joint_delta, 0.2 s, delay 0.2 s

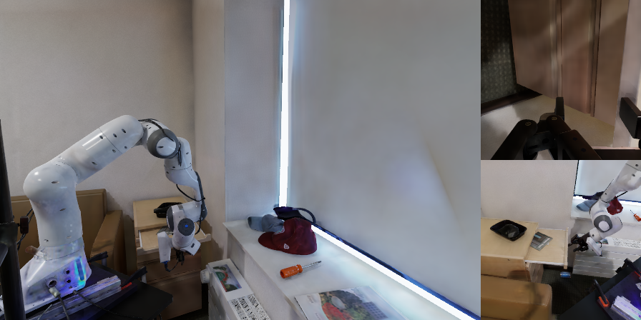R joints -36 54 20 -121 99 151 -86, 507 -10 -68, 44 56 -70, 44 55 71, 57. Camera -367 -834 579, 88 46 -13, 47 -88 1

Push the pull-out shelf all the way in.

R546548532558560505468499
